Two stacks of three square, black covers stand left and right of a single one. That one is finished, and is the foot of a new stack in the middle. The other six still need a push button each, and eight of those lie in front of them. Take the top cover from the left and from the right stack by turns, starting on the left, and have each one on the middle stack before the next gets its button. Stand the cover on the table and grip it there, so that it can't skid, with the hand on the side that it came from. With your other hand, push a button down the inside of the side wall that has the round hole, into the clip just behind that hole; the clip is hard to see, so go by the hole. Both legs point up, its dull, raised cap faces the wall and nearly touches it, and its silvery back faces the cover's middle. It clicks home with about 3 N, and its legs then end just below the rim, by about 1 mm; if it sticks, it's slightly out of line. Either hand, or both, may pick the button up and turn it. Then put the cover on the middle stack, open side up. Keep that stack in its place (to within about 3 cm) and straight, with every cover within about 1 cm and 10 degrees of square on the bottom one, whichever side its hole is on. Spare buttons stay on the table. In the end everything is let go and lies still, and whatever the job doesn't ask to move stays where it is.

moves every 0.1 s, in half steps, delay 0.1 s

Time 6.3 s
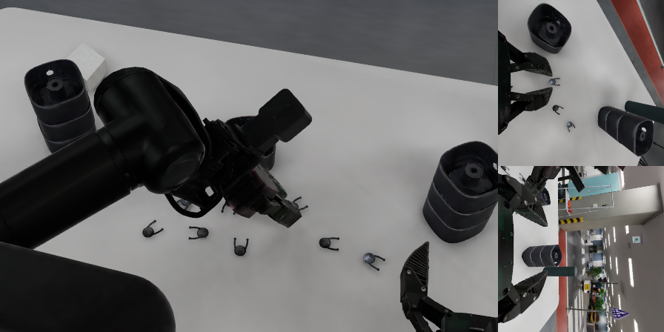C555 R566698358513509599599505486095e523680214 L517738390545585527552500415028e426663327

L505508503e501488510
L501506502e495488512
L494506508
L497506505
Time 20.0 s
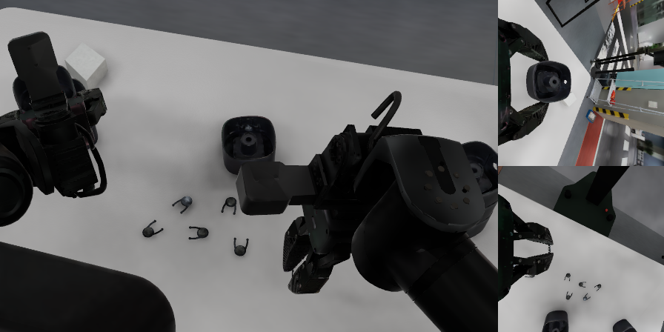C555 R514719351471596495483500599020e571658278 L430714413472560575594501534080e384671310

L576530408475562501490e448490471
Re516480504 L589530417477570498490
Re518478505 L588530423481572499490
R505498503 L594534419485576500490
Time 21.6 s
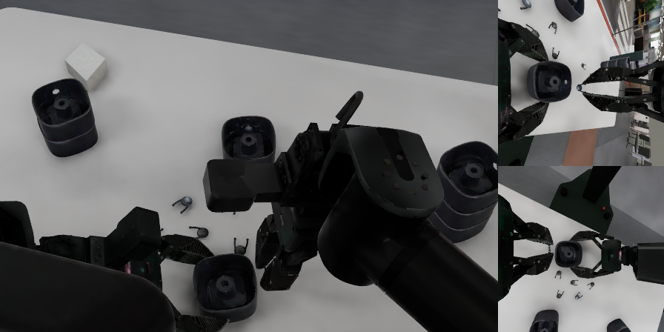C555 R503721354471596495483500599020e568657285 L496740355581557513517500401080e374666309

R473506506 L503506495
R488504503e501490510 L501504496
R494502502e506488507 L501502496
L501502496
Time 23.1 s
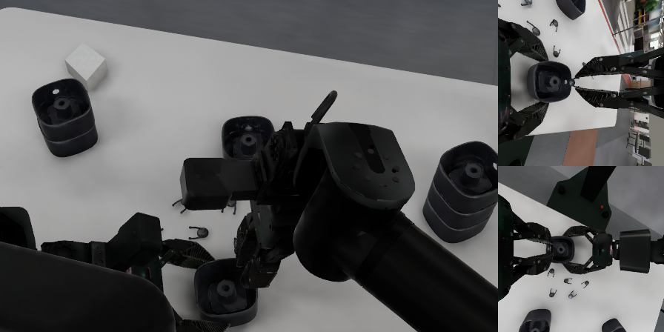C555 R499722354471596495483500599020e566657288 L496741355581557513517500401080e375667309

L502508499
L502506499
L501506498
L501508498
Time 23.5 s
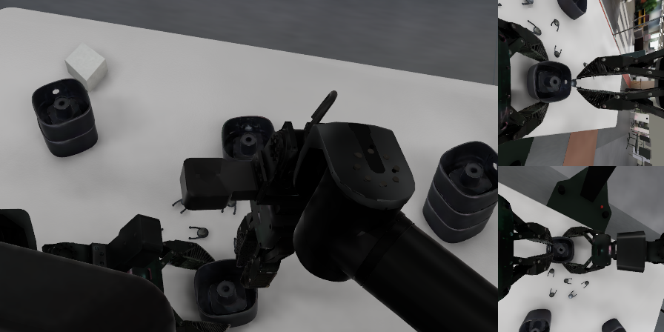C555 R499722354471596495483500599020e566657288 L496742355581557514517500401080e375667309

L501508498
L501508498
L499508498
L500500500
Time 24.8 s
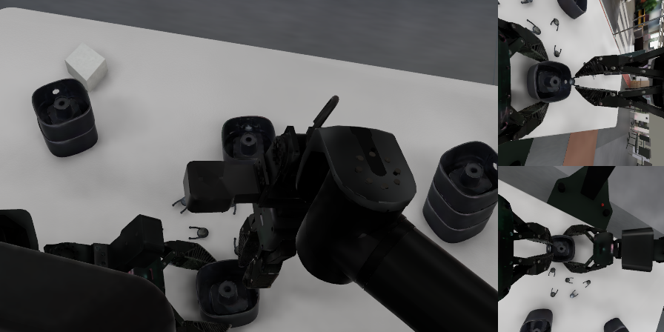C555 R500725355471596496484499599020e566657287 L497742355581557513517500401080e376668309

R502520499
R501522498499498496490
R501522498500498494490
R498518499501498489490
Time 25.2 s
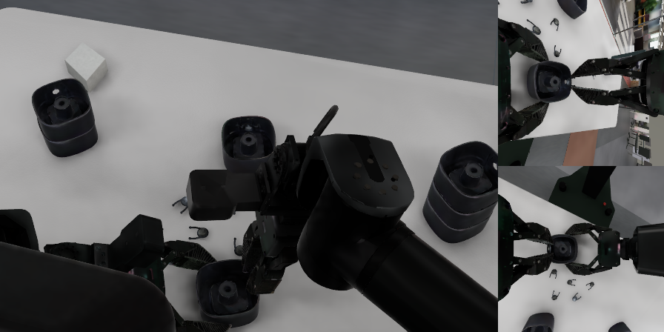C555 R501729355473596496484499599020e565658287 L497742355581557513517500401080e376668309

R496516501503500487490
R496510501502500491490
R498510499500500494490
R498512499500500492490
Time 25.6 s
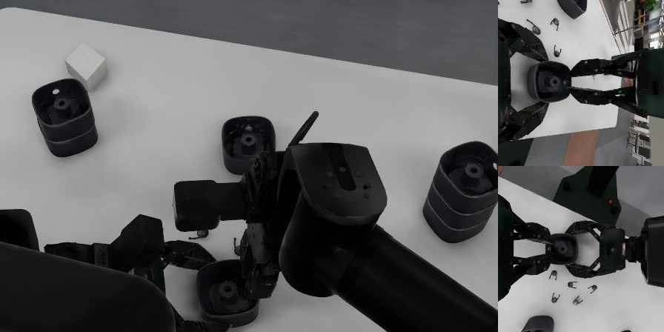C555 R501732355480598497484499599020e563658289 L497742355581557513517499401080e376668309

R498510499
R499510496
R500514494
R500514494
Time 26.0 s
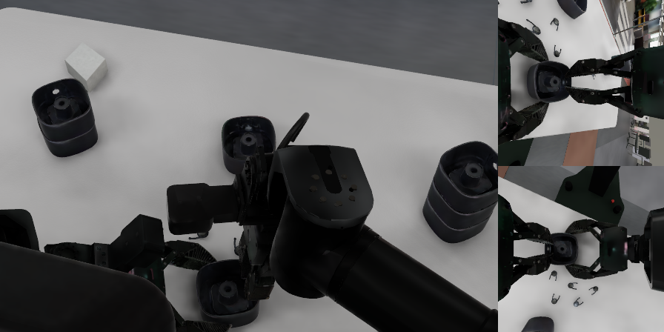C555 R501733355482598497484500599020e562659290 L497742355581557513517499401080e376668309

R501512496
R501510496
R501510496
R501508496
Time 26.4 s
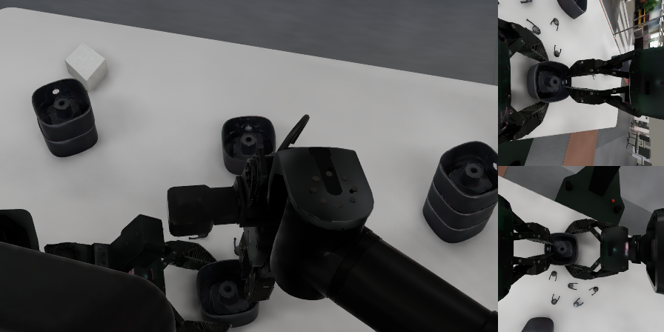C555 R501733355482598498484499599020e562659289 L497742355581557513517499401080e376668309

R500508494
R500508494
R501508496
R501508496
R501504496500500500506
R499502498
R499502498500500500514
R501502498500500500507
R501504498
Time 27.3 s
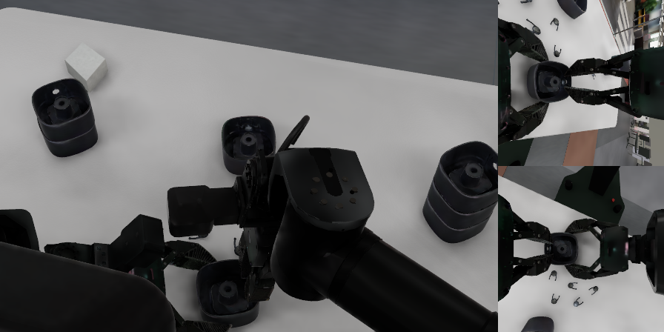C555 R501733356482598498484499599026e562659289 L497742355581557513517499401080e376668309

R503504497
R503504497
R503504497
R506492498
R510478497
R533456499500504500500 L500490506502498499490
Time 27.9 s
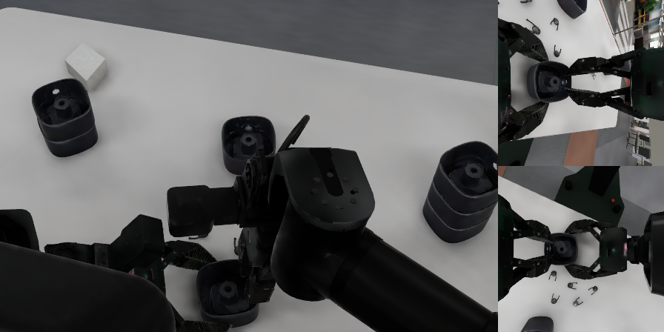C555 R502732355482598498484499599026e564658288 L497742355581557513517499401080e376668309

R549442503501510502500 L501478512502494499490
R577458516504526507500 L504458545501476502490
R593482521507540510500 L510438572499460502490
R610504523506552513500 L521430598501444498490
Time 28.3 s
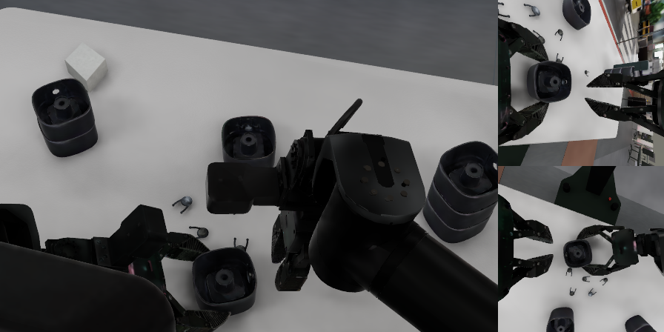C555 R514725356479598502497498600026e570656284 L495740361576560523530499404080e377668309

R608512528505554517500 L523436618503430497490
R612516529504556520500 L523446618503426495490
R610518529502556522500 L522448623504426493490
R584526532501544518500 L518468624500426494490
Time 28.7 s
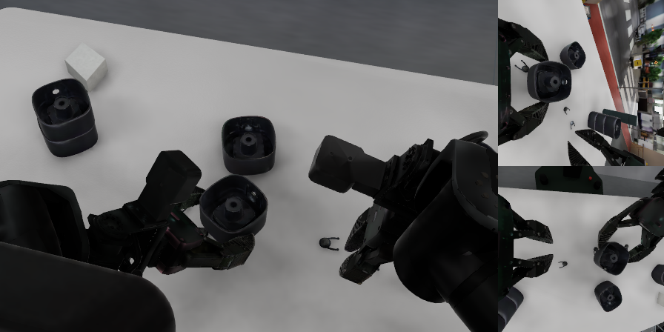C555 R539728363469594516540498591026e575657273 L498729388551559563577502437080e394675308

R560534535501532512500 L517482626498424494490e658524499
R519530530500516508500 L516490624501426496490e664500514
R500524521 L515494620503430495490
R490510515 L511496590503450497490
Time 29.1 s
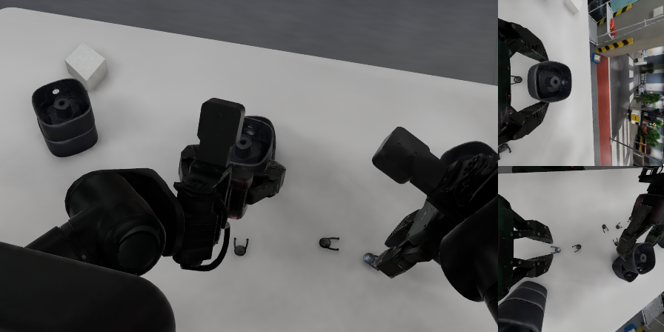C555 R547734368466592521553500585026e574660272 L500729412512558580599500485080e421677311

R494500508 L507492562504468499490
R495496505 L501488539505486503490
R495496505 L501480525507498502490
R495496505 L502486508
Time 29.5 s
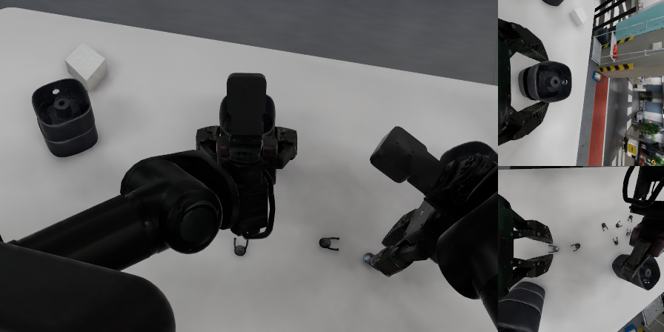C555 R547735369466592521554501584026e573660273 L501728419501558582600500499080e432669319

R495496505 L501490504
R497498503 L505492503
L505492503
L502494501
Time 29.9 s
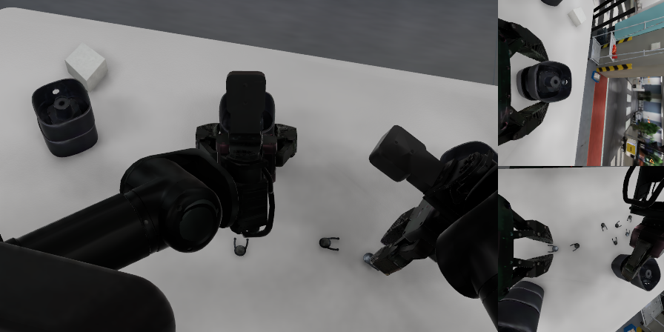C555 R546734369466592521553500585026e573660273 L501728420501557582600499499080e432669319

L502494501
L501496502
hold
hold
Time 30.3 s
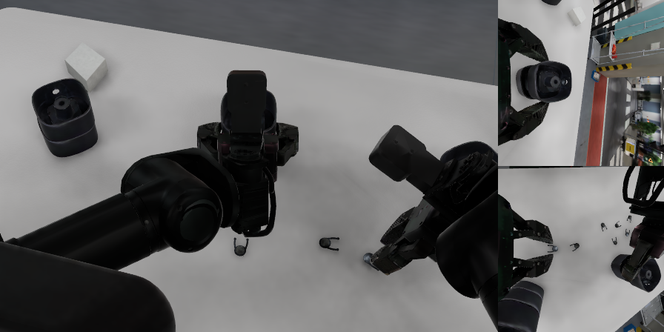C555 R546734369466592521553500585026e573660273 L501727420501557582600499499080e432669319

L499504498
L498510494
L500514492
L501516489
L503514489e496494509
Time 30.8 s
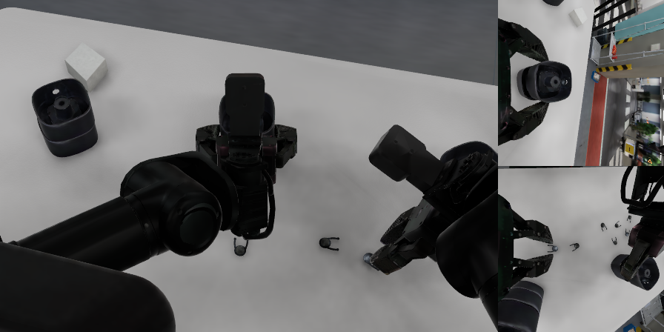C555 R546734369466592521553500585026e573660273 L501729419501557582600499500080e431669319

L504514491e495492512
L498506501
L498506501
L500508500
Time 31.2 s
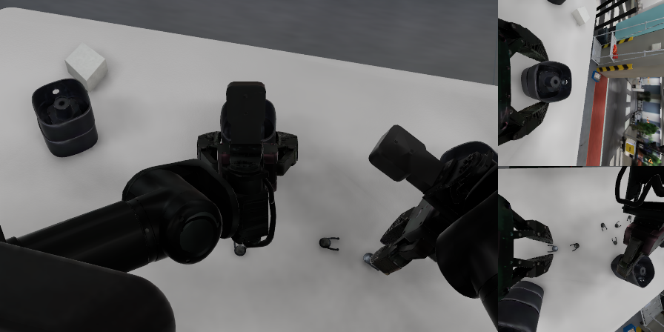C555 R546734369466592521553500585026e573660273 L501731418501557582600499500080e431668320

L502508499
L504506499
L503508497e501490510
L500500500
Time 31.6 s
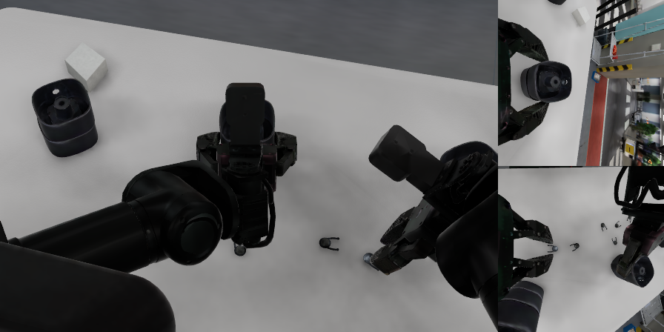C555 R546734369466592521553500585026e573660273 L501731418501557582600498501080e431668320

L500500500500500500490
hold
hold
hold
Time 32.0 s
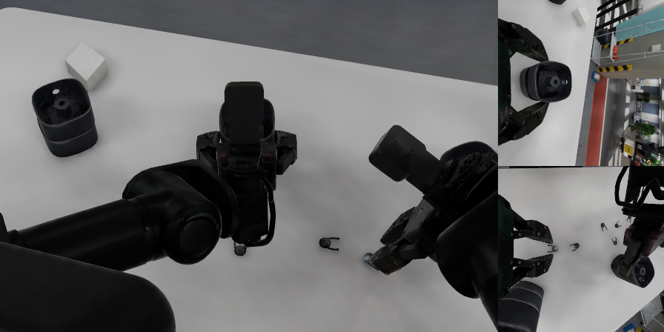C555 R546734369466592521553500585026e573660273 L501731419501557582600498500080e431667322

hold
R497504503 L499502498500500500515
R493510504 L499502498500500500515
R493514504 L500502500500500500513
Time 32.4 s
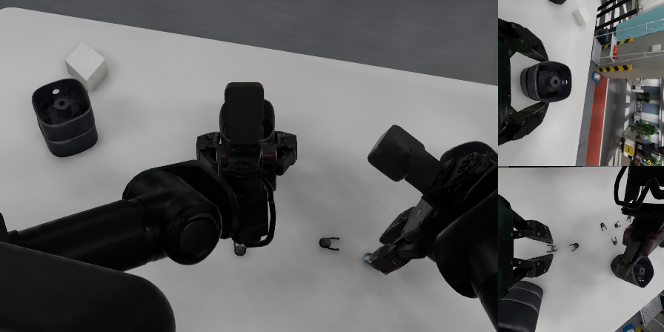C555 R545735369466592521553500585026e573660273 L501731418501557582600498500084e431667322

R497510503 L500500500500500500508
R497510503
R497512503
R495514504 Le497490511
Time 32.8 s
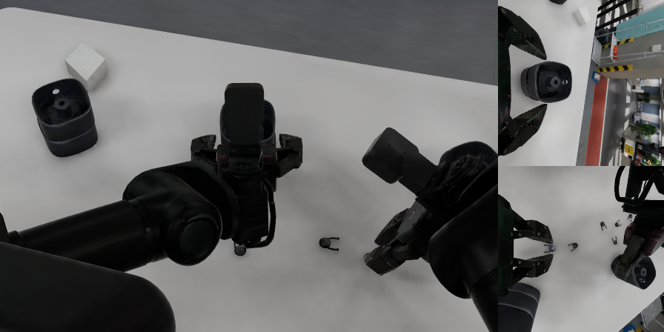C555 R544737370466591521553500585026e571661274 L501732418501557582600498500095e431667322

R496512501 Le497488513
R498512501 L499494504
R500514500
R500514500
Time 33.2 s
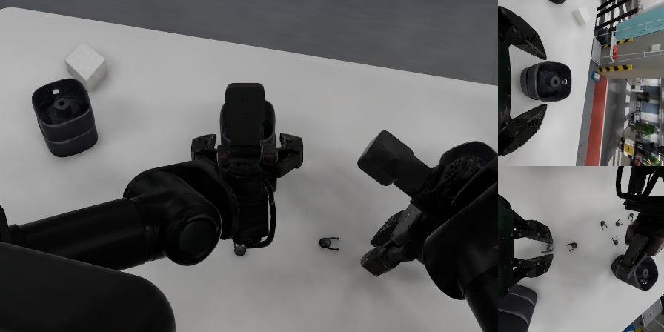C555 R543740371466591522553500585026e570662275 L501731418501557582600498500095e431666323

R499512498
R501508498
R501508498
R501508498
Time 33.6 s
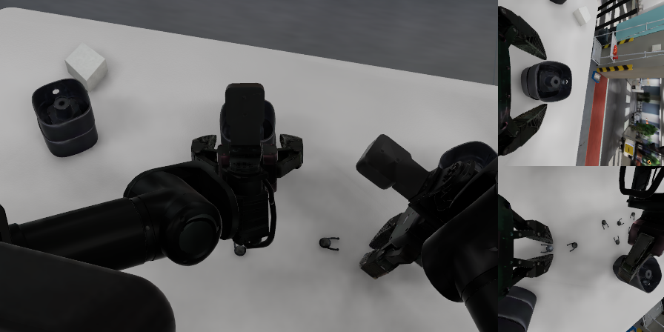C555 R543741371466591522553500585026e570662275 L501731418501557582600498500095e431666323

R501508498 Le499490511
R501508498 Le499490511
R502508499 L499496504
R499508498
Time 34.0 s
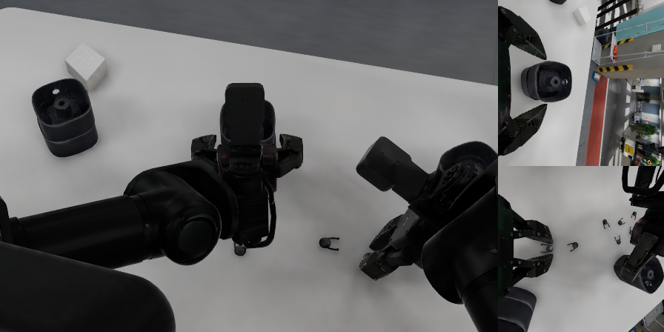C555 R543742371466591522553500585027e569663275 L501731419501556583600498500095e430665324

R500500500 L500500500
hold
hold
hold
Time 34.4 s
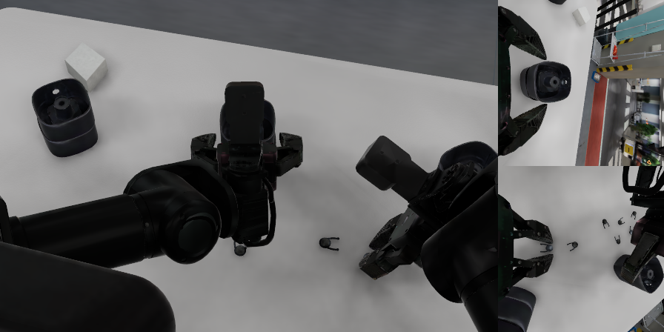C555 R543742371466591522553500585027e569663275 L501731419501557582600498500095e430665324

hold
hold
hold
hold
